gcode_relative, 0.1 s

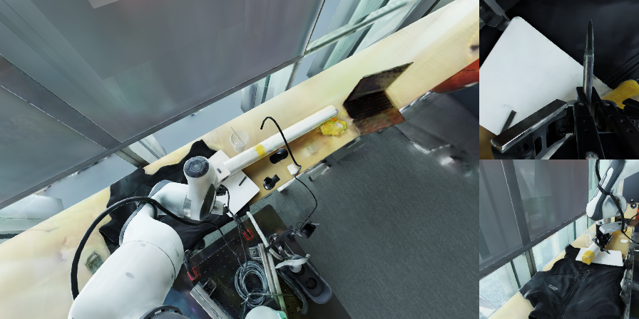R 509 -80 122, -5 1 -100, 63 78 -3, 8. Camera 336 -93 986, 27 -18 -94, -51 -86 2

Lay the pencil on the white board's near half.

G91 G1 X-4.6 Y-6.4 Z-0.1 A0.0 B-0.1 C-4.1 S0.2
